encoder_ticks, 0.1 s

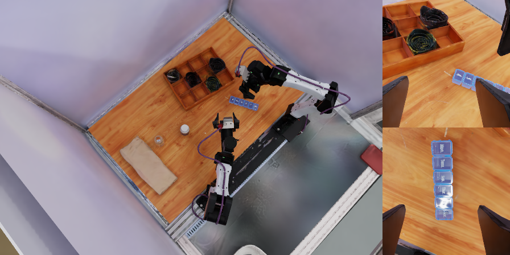R joints 21 75 69 -54 -7 -4, 268 -188 178, 41 28 -87, 45 -89 -7, 79. L joints -57 67 28 37 -15 -10, 242 4 219, 74 -67 -2, -66 -73 18, 68. Camera 90 399 1467, 17 -17 -97, -68 -73 1
2283,2905,2835,1430,1973,2004,79,1404,2806,2372,2473,1880,1935,68

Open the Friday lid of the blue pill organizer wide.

2302,2971,2872,1374,2008,2003,78,1343,2889,2368,2559,1829,1960,61
